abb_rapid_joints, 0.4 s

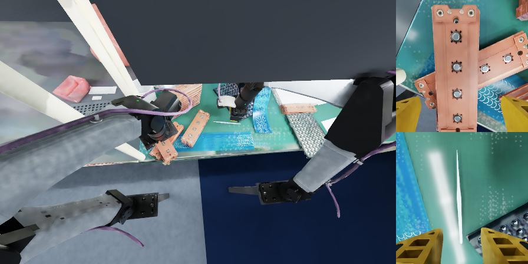R joints 23 114 87 -59 -7 -58, 351 -145 73, 1 13 -99, 99 -17 -1, 33. L joints -35 86 57 -55 -14 -64, 247 187 99, 24 13 -96, 51 -86 1, 76. Camera 44 71 557, 42 -8 -90, -8 -100 5
T_ROB_R: MoveAbsJ [22.6,114.3,86.6,-58.6,-6.6,-57.7], vmax, fine, tool0;
T_ROB_R: g_MoveTo 32.6;
T_ROB_L: MoveAbsJ [-34.7,85.6,57.4,-54.5,-13.9,-64.3], vmax, fine, tool0;
T_ROB_L: g_MoveTo 75.6;

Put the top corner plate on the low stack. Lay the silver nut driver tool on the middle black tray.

T_ROB_R: g_MoveTo 32.0;
T_ROB_L: MoveAbsJ [-34.1,86.3,58.9,-55.1,-16.1,-63.4], vmax, fine, tool0;
T_ROB_L: g_MoveTo 75.5;
